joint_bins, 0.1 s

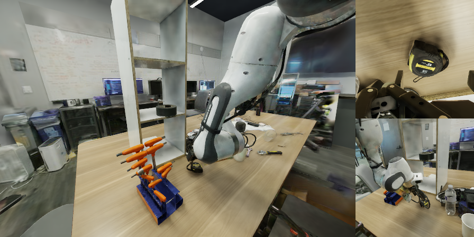R joints 9 27 -9 -142 15 192 3, 557 -49 83, 39 -11 -92, 27 96 0, 88. Camera 159 370 501, 78 -56 -28, -58 -81 -1

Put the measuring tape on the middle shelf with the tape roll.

143 133 116 132 139 125 135 254
